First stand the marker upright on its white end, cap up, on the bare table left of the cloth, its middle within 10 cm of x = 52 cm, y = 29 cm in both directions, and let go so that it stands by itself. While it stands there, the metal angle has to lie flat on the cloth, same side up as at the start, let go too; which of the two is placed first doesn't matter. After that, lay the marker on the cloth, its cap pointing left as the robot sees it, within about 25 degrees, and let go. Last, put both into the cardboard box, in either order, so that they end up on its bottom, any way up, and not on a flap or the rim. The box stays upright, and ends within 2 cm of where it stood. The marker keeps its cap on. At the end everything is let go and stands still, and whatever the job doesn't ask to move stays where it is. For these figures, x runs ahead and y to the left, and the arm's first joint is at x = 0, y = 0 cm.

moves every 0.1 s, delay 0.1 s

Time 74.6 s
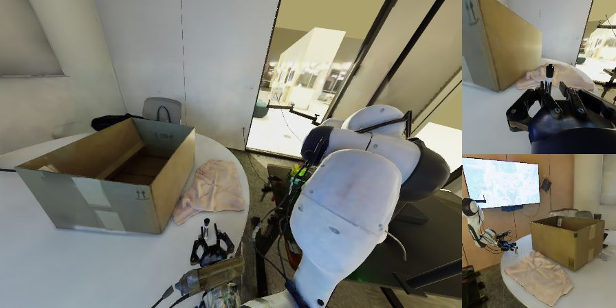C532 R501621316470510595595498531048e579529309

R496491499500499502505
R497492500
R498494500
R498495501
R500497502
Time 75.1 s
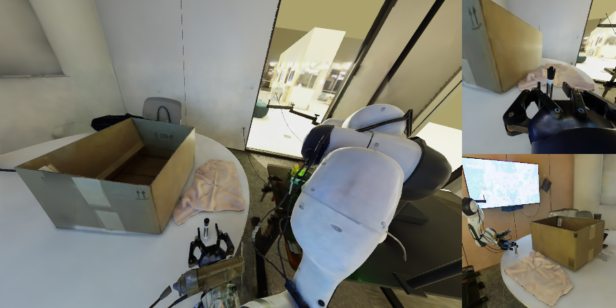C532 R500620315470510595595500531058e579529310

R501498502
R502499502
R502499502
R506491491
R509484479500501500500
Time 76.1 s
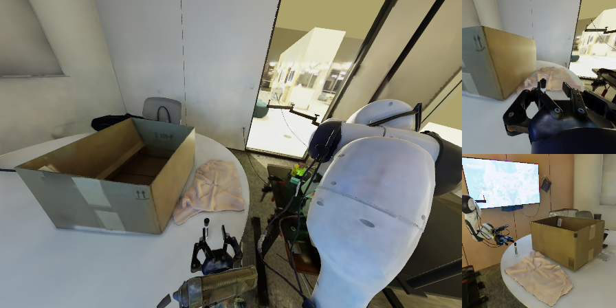C532 R505609308476510597597503523058e581525308

R533476491491527505500
R534486493491528505500
R534493494490528505500
R534500495490528504500
R534504494490527504500
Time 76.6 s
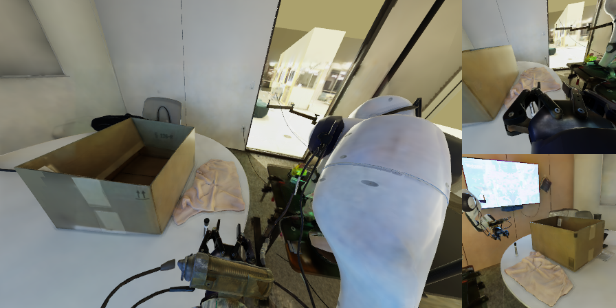C532 R518597306508520598599512489058e580522310

R533506494490527504500
R534507494490527505500
R534508494491527505500
R534508495491527505500
R535508496491527504500
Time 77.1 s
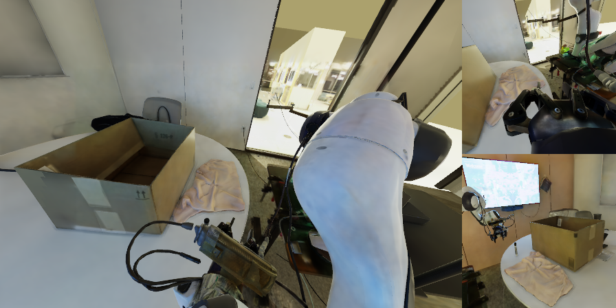C532 R529599306536532588589517457058e576520315

R536510497491527504500
R535511498490526505500
R535511498490526506500
R536510499491526506500
R537509499491526506500
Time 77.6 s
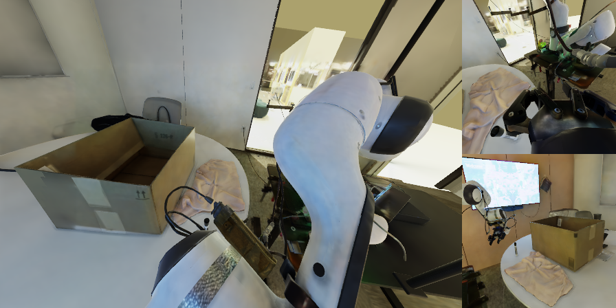C532 R539602306559542569569517430058e572511323

R538509499491526506500
R538509499491526506500
R538508499490526506500
R538508498490526506500
R538509498490527507500
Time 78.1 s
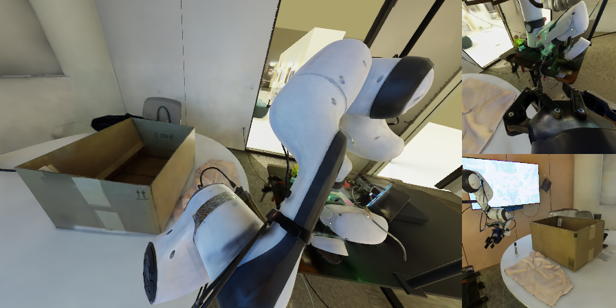C532 R551606307574552544543513411058e573497334

R538511497491527507500
R541515497491527507500
R540517496491526507500
R531513496493520506500
R524512495494515505500
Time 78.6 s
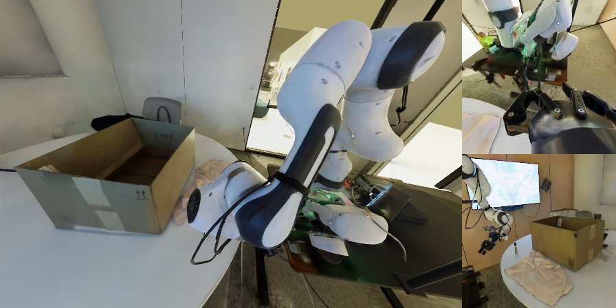C532 R563611308579559517516507402058e578485343

R518511492495512505500
R513511489495510505500
R510511489496508504500
R506509489496507503500
R502507490496507503500
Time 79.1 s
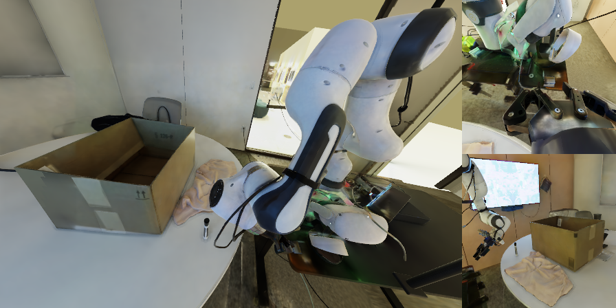C532 R574617309578562505503505400058e582479346

R499506489496507503500
R498506490496506503500
R498505489495506503500
R497505489495505503500
R495503489495504503500
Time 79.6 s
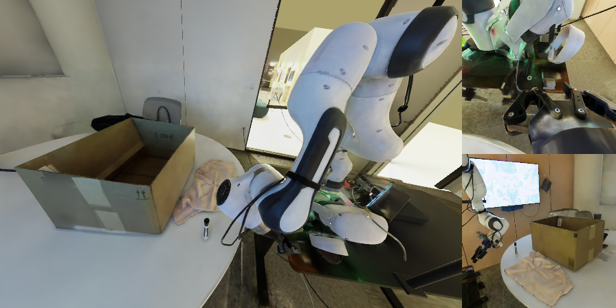C532 R578620309578563501498504400058e582478346

R493501490496503502500
R491500490496503502500
R489499489496503502500
R489499489495503502500
R489499489495503502500
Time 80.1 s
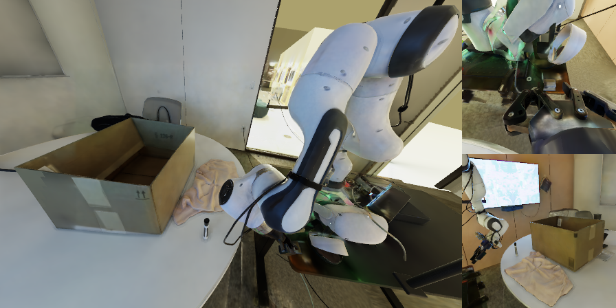C532 R579620308578563500497504400058e582478346

R490499491496502502500
R493500494497501501500
R495501496
R497501498
R498501499
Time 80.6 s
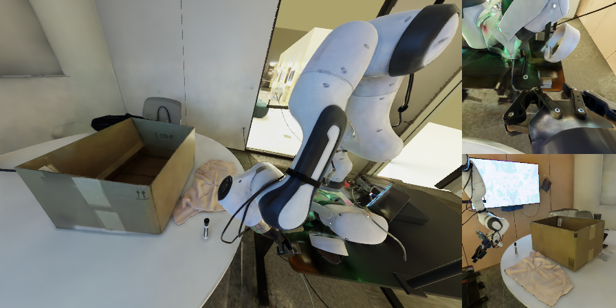C532 R577620306576564496495500400058e583478347

R499502499
hold
hold
hold
hold
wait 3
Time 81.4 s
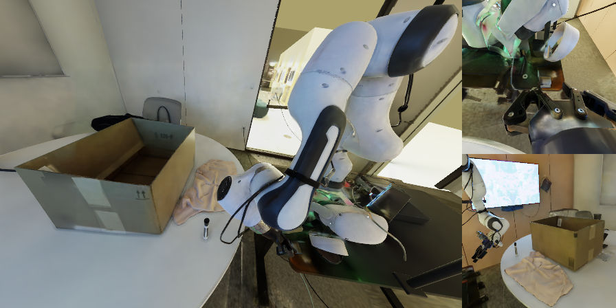C532 R576620306576564496495500400058e582478347

hold
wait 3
R509507503
R517513504500499500500
R519515504
R521518504
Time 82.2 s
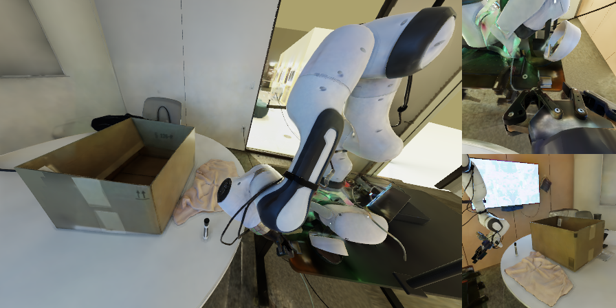C532 R578622306577564496495500400058e582479346

R519518503500499501500
R518517503
R516515503
R513512502500499502500
R511510502
